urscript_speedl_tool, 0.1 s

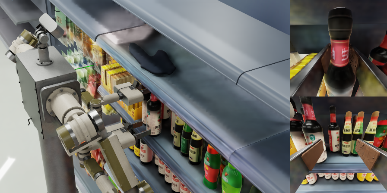R -5 1201 1666, 87 -1 49, 49 0 -87, 68. L 25 1122 1905, 85 2 52, 52 1 -85, 33. Camera 1343, 0 53 85, 100 0 0

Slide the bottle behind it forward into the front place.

speedl(in_tool([0.000, 0.000, 0.000, 0.00, 0.00, 0.00]), a=5) # right
rq_move(52) # right
speedl(in_tool([0.001, 0.004, 0.009, 0.00, 0.00, 0.00]), a=5) # left
rq_move(255) # left
